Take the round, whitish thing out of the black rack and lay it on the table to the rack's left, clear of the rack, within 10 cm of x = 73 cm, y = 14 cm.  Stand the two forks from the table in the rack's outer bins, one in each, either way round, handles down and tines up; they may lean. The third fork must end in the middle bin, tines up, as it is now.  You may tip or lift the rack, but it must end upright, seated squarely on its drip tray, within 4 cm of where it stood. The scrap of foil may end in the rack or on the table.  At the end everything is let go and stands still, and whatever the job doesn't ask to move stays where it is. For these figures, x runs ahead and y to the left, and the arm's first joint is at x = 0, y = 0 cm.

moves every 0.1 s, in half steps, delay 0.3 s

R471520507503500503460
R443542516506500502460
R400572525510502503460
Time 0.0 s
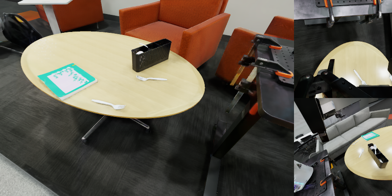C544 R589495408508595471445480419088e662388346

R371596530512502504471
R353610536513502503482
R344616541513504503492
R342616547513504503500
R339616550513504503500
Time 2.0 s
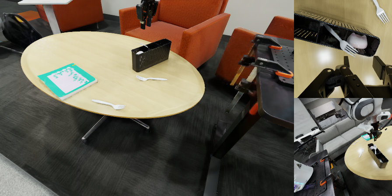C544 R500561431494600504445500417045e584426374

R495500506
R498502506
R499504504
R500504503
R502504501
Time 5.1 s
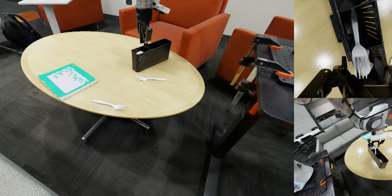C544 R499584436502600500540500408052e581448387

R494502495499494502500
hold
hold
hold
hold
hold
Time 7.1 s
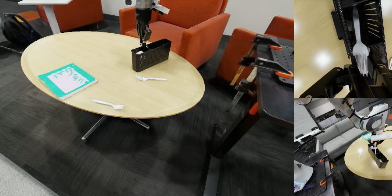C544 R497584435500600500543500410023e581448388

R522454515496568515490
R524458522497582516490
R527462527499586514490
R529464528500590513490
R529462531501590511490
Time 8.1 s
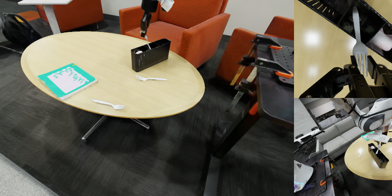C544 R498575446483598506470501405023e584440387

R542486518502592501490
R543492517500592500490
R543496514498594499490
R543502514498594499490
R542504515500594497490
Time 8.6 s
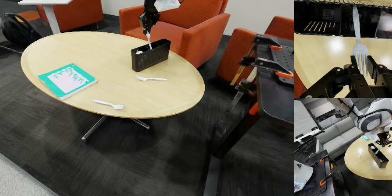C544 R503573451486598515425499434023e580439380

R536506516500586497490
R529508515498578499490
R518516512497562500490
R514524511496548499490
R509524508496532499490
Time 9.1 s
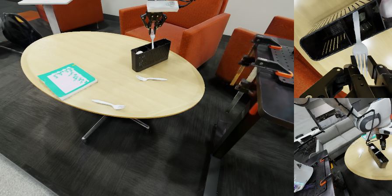C544 R511575453497598518402500482023e576441373

R505522507497522500490
R499512504499516502490
R496502505499512502490
R499500502499510502490
R499498502499510502490
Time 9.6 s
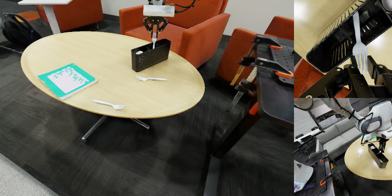C544 R514580454501599517400501504023e575445372

R499494502499508502490
R497494503499508502490
R497492503500506500490
R499494502
hold
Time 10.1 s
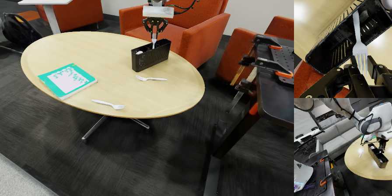C544 R514581454501599516400500506023e574446372

hold
hold
hold
hold
hold
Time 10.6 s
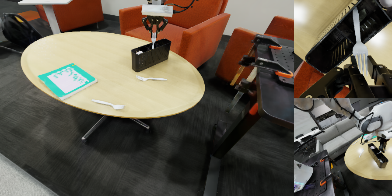C544 R513580455501599516400500508023e574446372

hold
hold
hold
hold
R500498500499500502525
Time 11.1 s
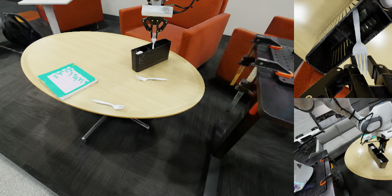C544 R514580455502599517400501508023e574446371

R500498500499500502525
R500498500499500502525
R500498500500500500516
R497478482498500499507
R495458465
R484450446496486499500
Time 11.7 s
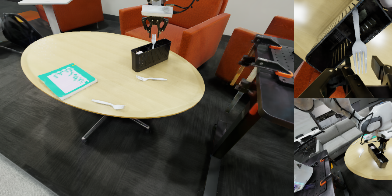C544 R514580455502599517400500509045e574446371

R478448428494472498500
R474464423491452495500
R470482422487438494500
R466498427485430493500
R464504433483426492500
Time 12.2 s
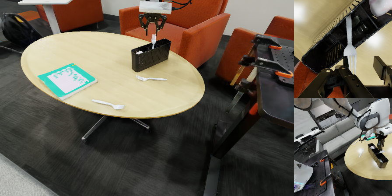C544 R509575449500599516400500502048e574443369

R458506441482424493500
R451504446484422495500
R451504453485428496500
R454506458485432496500
R467508474490452497500
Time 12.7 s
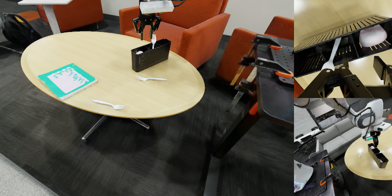C544 R501576436500600507408502461048e575441369

R480510489496470499500
R490510502498484499500
R496510505498490499500
R497508503498492499500
R497506503500492500500
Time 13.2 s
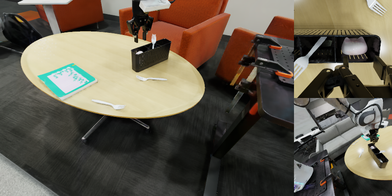C544 R495576429500600500424500435048e575443372

R497506503
R499504502
hold
hold
hold
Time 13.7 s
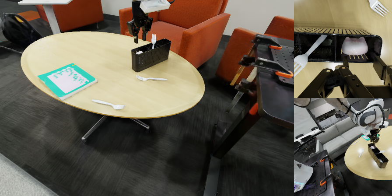C544 R494577429500600500427500432048e575444373

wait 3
R497518500
R497538500
R496556499
R494568501
R492566504
R492560507
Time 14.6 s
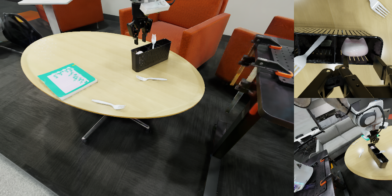C544 R495579429501600500427500431048e575446374

R492550507502502501512
R491542505500502503512
R491536505500504503510
R492534504
R493532505
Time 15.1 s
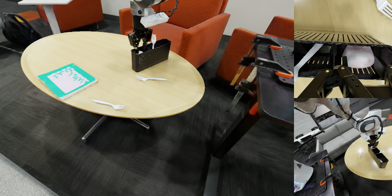C544 R495590429501600500428501431055e573453375

R493530502
R493520502
R493512502
R496508502
R496506502
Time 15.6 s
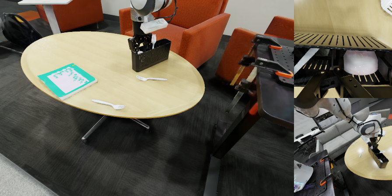C544 R495596429501600500428501431060e573458376

R496506499
R496506499
R496506499
R496506499
R498506499
R498504499
R500504497
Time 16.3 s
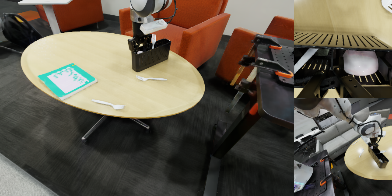C544 R495596429501600500427501431060e573459376

R501504498
R501504498
R503504497
R503504497500498500460
R503504497500498500460
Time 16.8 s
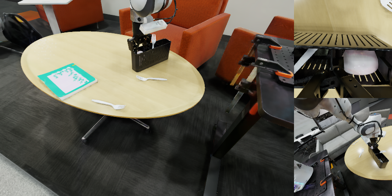C544 R494596429500600500426500432060e573460376

R503504497501498498460
R503504497501498498460
R507504495500498497460
R511504493
R513490490
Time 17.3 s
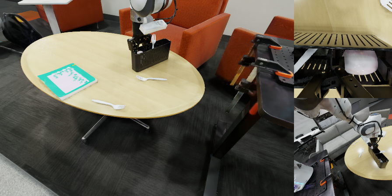C544 R494596429500600500426500432058e573459376

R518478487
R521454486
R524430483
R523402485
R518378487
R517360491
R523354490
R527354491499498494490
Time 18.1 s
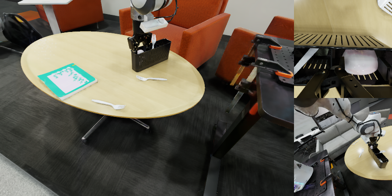C544 R494593429499600500426499433058e573456375

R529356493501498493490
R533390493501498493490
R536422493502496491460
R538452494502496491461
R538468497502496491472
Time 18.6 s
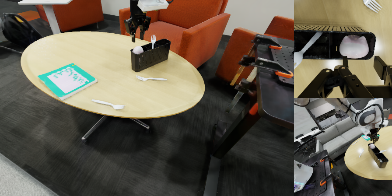C544 R491573428497600499426497433043e576443373

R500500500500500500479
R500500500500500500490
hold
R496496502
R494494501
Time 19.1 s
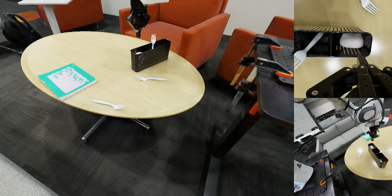C544 R492570427497600499426497433000e577439373

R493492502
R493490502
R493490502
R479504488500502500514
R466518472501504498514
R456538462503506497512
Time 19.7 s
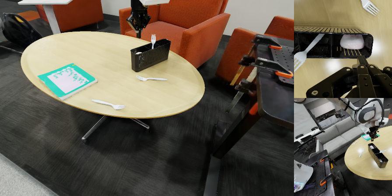C544 R493570427497600499426497433000e577439373

R451554456502506494500
R462562467502504494500
R474564482502502494500
R487558497502502494500
R494550508
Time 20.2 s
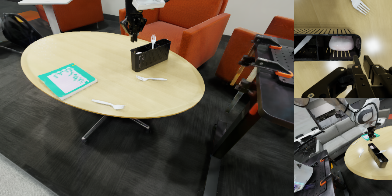C544 R486574421497600499424497435014e575444371

R497542510
R497538510
R498536512
R498536512
R502538510
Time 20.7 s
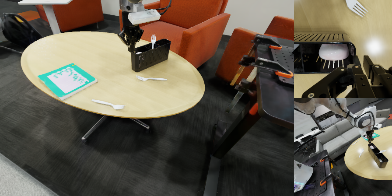C544 R484584419499600500424499435014e572453370

R508546506
R511552506
R513556506
R513556506
R513556506
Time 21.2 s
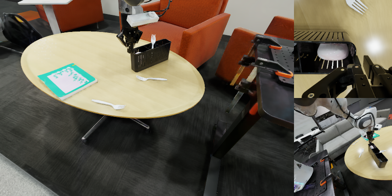C544 R483586419498600500423499436014e571456370

R513556506
R513556506
R513556506
R513556506
R513556506
R513556506
R513556506
R513556506
R513556506
R513556506
R513556506
R500500500500500500500
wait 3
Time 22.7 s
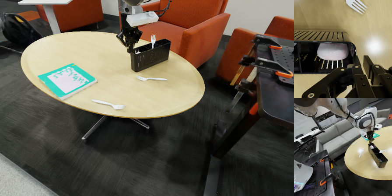C544 R482586419498600500423499436014e571456370

hold
R504500501500504497510
R507498503499508494510
R509498505499506494508
R509498505499504494500
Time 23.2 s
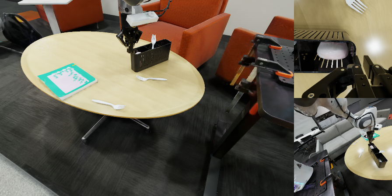C544 R482586419498600500423499436015e571456370

R508504506
R508510506
R508518506
R508526506
R508534506
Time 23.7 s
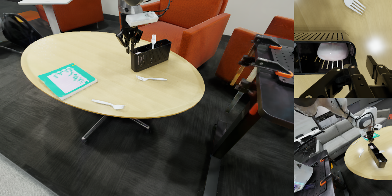C544 R482586419499600500421499438024e571456370

R509542505
R510550503
R510558503
R513562503
R513568503
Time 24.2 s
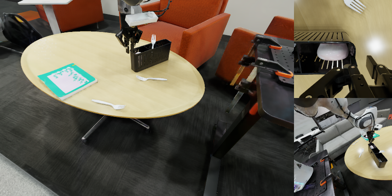C544 R482586420499600500421499438024e571457371

R514568501
R516568503
R516568503
R517568504
R517568504
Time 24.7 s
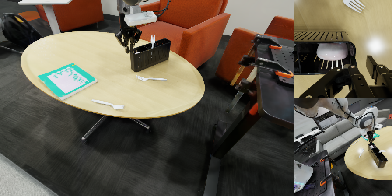C544 R481586420499600499421499439024e571458371

R517568504
R517568504
R517568504
R519568502
R519568502
R519568502
R519568502
R519568502
R500500500500500500500
hold
R500492500
R503492500
R503492500
R503492500
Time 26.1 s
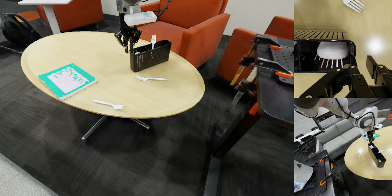C544 R481586420499600499421498439024e571458371

R506476502
R507458503
R518452509500500500524
R530450514500500497524
R556460527501500496522
R574472536502500494511
R581480539502500494500
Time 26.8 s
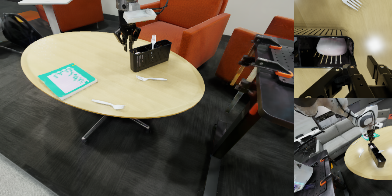C544 R480583420498600499421498439031e572456371

R578484537502498494500
R560484525
R540482511
R526482503
R520484501501494498500
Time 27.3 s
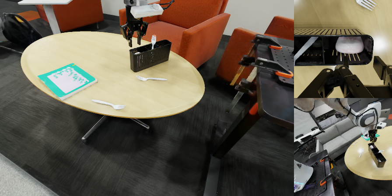C544 R489580426499600500419499441047e573450373

R517486501501494498500
R516486500501494498500
R513488500
R510490500
R507494501
